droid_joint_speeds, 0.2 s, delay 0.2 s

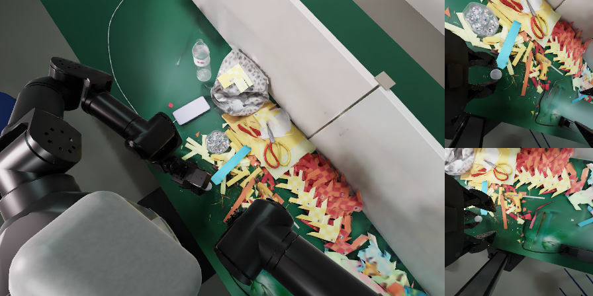R joints -113 -25 112 -134 81 -69 8, 246 -88 194, 0 0 -100, -97 -23 0, 56. L joints -19 61 -61 -140 59 57 22, 223 79 55, 24 -44 -87, -87 -50 1, 33. Camera 233 -11 940, 14 19 -97, 81 -58 0

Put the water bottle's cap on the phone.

[0.00, 0.00, 0.00, 0.00, 0.00, 0.00, 0.00, 0.39, -0.01, 0.42, 0.04, 0.09, -0.18, -0.36, -0.46, 1.00]
